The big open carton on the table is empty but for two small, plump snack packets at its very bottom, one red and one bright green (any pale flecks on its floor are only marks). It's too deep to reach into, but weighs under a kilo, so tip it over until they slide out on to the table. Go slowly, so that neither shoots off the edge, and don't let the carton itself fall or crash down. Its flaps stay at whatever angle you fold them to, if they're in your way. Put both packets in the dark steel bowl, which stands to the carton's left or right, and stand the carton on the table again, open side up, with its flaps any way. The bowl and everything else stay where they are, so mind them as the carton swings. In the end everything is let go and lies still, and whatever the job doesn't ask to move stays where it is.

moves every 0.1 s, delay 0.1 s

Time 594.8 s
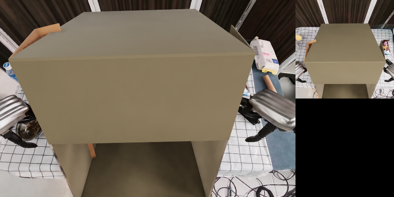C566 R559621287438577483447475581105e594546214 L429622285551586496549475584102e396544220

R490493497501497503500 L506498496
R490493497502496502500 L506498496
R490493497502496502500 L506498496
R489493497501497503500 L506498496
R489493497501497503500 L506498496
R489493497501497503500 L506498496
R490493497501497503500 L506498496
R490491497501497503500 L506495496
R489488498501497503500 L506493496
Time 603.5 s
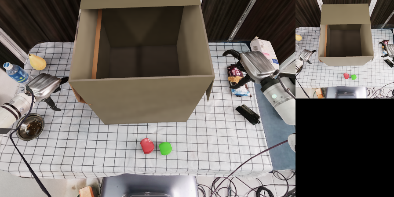C566 R571642339441578521479460589105e601576238 L419662324522598502532490594102e401567247

R509502501 L489516479495500507500
R507502501 L490521472495502509500
R503501500 L492526466494502509500e496499496
L490517479496500506500
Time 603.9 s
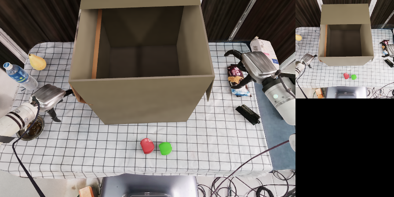C566 R573642339442579521479460590105e601576238 L419668314512599496538499593102e401566247

L496516479498499505500
L501520474500501507500
L507524467498501505500
L499517478498500504500
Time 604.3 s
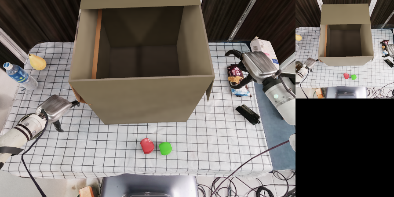C566 R573642339442579522480461590105e601576238 L422674306504600497542501591102e401567247

L502517480499500503500
L508520476501502505500
L514524468500503505500
L504516480499501503500
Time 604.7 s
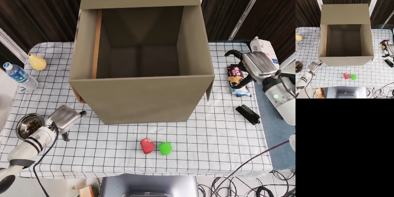C566 R573642339442579521480461590105e601576238 L428680298498600501547500588102e401572250

L507516482500502503500
L513518480503505506500
L522522473501506505500
L510514483500503503500
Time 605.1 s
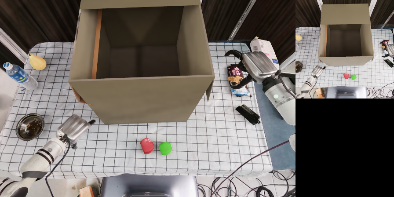C566 R573642339442579521480461590105e601576238 L435685292493600506553498585102e403580253

L512513485500504503500
L519514485502508505500
L527517480501510504500
L527514484502510505500
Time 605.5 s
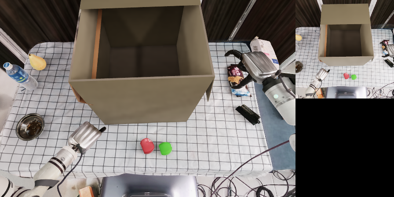C566 R573642339442579521480461590105e601576238 L444688287490599512562497579102e407588256

L528514484501510505500
L530513485501510504500
L515510489500506503500
L515509492500506504500
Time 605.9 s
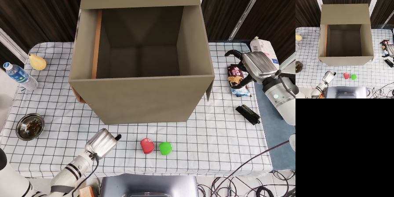C566 R573642339442579521480461590105e601576238 L457691283488597519572496569102e415595259

L523510492501509505500
L530510489501510504500
L516509492500506504500
L512508494499505503500
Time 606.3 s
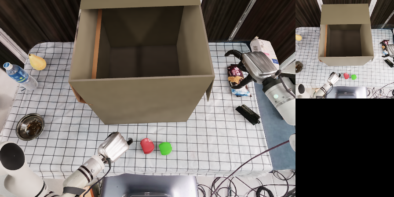C566 R573642339442579521480461590105e601576238 L468693281486596524580496560102e422598261

L512508496500505504500
L512507494500505504500
L508507495499504503500
L505507496499503503500
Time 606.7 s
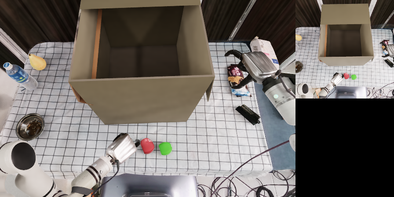C566 R573642339442579521480461590105e601576238 L475694281486595527584497555102e427599261

L503506496499502503500
L503506495499502503500
L502506496499502503500e499502500
L502507496499502502500e498502500
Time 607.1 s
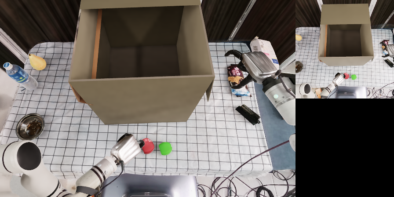C566 R573642339442579521480461590105e601576238 L479694280485595529586498552102e430599262

L501507496498501502500
L499506496498501502500
L496506496
L494506496
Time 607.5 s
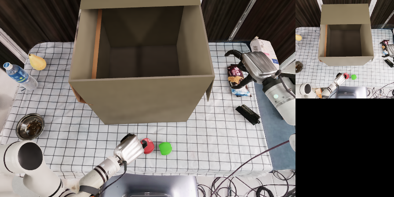C566 R573642339442579521480461590105e601576238 L481694280485595529586498550102e430600262

L494506496
L494506496
L494506496
L495505497
L497503499
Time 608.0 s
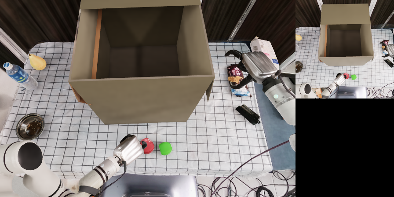C566 R573642339442579521480461590105e601576238 L480695280485595528587499550102e430600262

L498502499
hold
hold
hold
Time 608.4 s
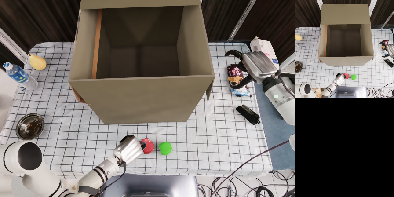C566 R573642339442579521480461590105e601576238 L479695279484595528586500550102e430600262

hold
L515500503503503502478
L529501506506505504478
L537499504507505502492
L534505504507505503500
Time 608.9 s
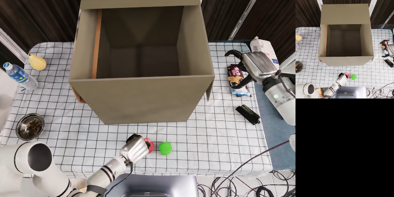C566 R573642339442579521480461590105e601576238 L486696281482592534589500546081e436601262

L533510506507506503500
L526509504504505502500
L514514501
L506517502
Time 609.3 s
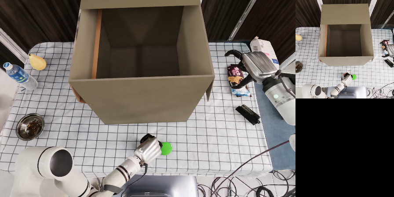C566 R573642339442579521480461590105e601576238 L497699284481588543591500540081e445606260

L503518499
L503514499
L502512499
L500510499
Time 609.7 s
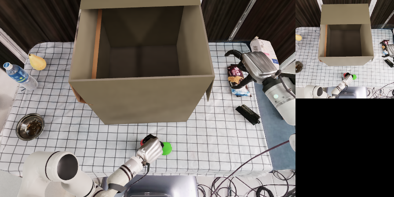C566 R573642339442579521480461590105e601576238 L499706284481588543591500540081e446611258

L500508499
L501507499
L500507500e494509498
L500508499e493509497
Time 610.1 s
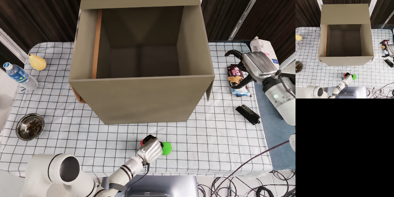C566 R573642339442579521480461590105e601576238 L498709284481588543592500540081e446614257

L501506499
L502502498
hold
hold
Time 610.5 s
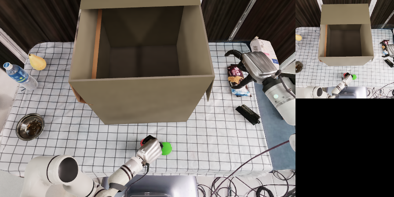C566 R573642339442579521480461590105e601576238 L498711284481588543592501540081e445616256

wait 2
L501500500500499500460
L501500500500499500460
L501500500500500500460
L500499501500500500460
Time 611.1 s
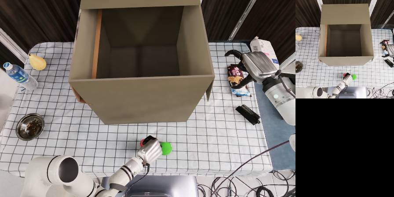C566 R573642339442579521480461590105e601576238 L498711284481588543591501541045e445616256

L500499501500500500460
L500500501500500500460
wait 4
L497483500499498499490
L495466500498497499490
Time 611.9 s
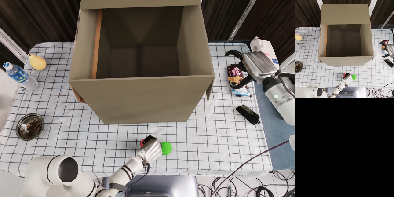C566 R573642339442579521480461590105e601576238 L498710283481589542591501541045e444615257

L479463505498493498490
L464469505496489497490
L458482505495489497490
L461491505496490497490
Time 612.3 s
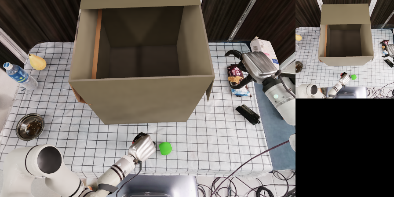C566 R573642339442579521480461590105e601576238 L489697284480592535587500550045e437605261

L462495502496491498490
L477497501498495499490
L476497503498494498490
L470497501496491496490
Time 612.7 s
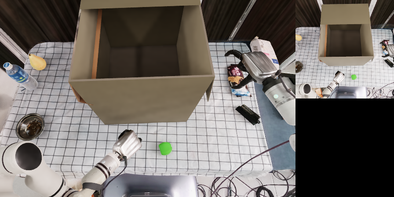C566 R573642339442579521480461590105e601576238 L477695285480594528581500559045e428601261

L462497503496489498490
L464496502495489497490
L463496502495488495490
L467497501496490496490
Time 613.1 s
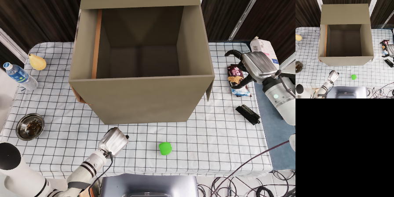C566 R573642339442579521480461590105e601576238 L463693285482597518571500570045e418597260

L468498500496490496490
L466497501495488495490
L469498501496490496490
L470498501497490496490
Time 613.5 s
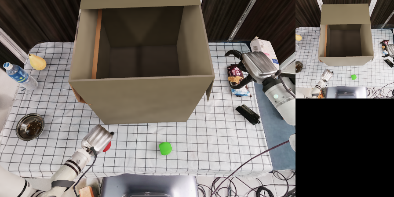C566 R573642339442579521480461590105e601576238 L451692286487599509559500581045e408593257

L466499500496488494490
L470499500497490496490
L470499501497490496490
L467498501497488493490
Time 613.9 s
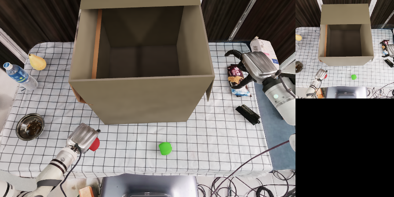C566 R573642339442579521480461590105e601576238 L439691286494600503546500589045e400590252

L469499502498490496490
L470499501498491496490
L468498503498489494490
L469499504498490496490
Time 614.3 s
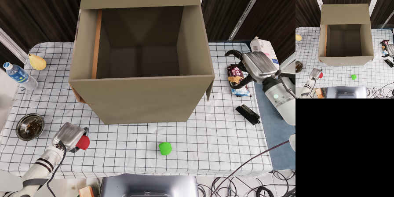C566 R573642339442579521480461590105e601576238 L427690287504600499532499595045e394587247

L471499505498490495490
L468498508498488493490e485493484
L471498508499490495490
L473498508499491495490
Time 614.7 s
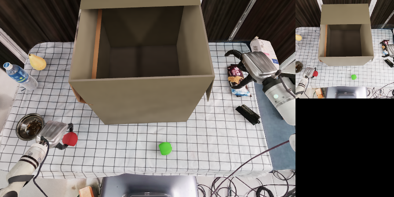C566 R573642339442579521480461590105e601576238 L415690290513599498516500599045e388584242

L470498511500489494490
L469498511500490496490
L472499510500491495490
L469499513500490494490
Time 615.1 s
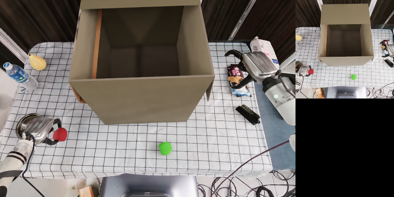C566 R573642339442579521480461590105e601576238 L404689295522598500502500600045e385583238

L469499512500490495490
L470500511500490495490
L468500511501490494490
L466501510501490494490
